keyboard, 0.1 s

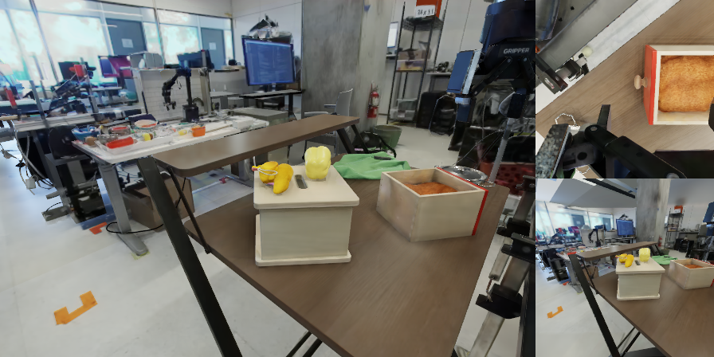R 359 89 429, 1 100 -1, -99 1 -13, 89. Camera 283, -1 39 92, 100 3 0

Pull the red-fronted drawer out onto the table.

-
